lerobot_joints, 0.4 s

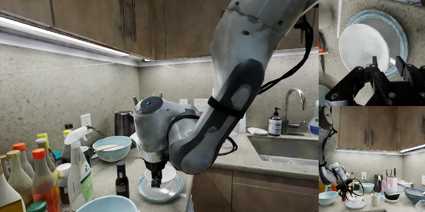R joints 41 24 -21 -122 -37 153 6, 599 172 227, 35 -29 -89, -68 57 -46, 40. Camera 172 470 585, 79 -59 -16, -60 -80 -4
{"j1.pos": 40.8, "j2.pos": 24.2, "j3.pos": -20.8, "j4.pos": -121.6, "j5.pos": -36.7, "j6.pos": 153.4, "j7.pos": 5.7, "grip.pos": 45}

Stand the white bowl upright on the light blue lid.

{"j1.pos": 46.5, "j2.pos": 2.6, "j3.pos": -20.6, "j4.pos": -134.8, "j5.pos": -41.1, "j6.pos": 142.1, "j7.pos": 9.2, "grip.pos": 65}
